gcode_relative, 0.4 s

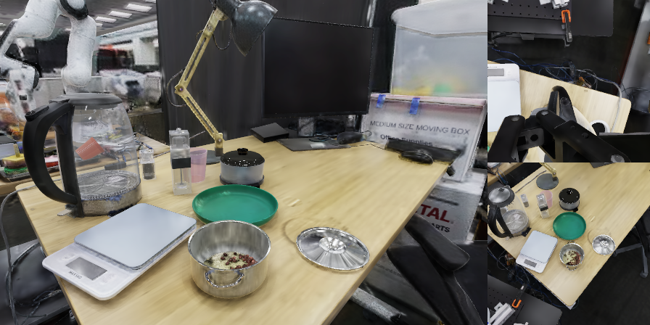R 332 87 388, -28 19 -94, -1 98 20, 89. Camera 142 -441 290, 84 44 -32, 47 -88 3

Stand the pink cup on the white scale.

G91 G1 X45.5 Y-11.2 Z2.2 A-0.9 B-1.6 C-1.7 S88.8
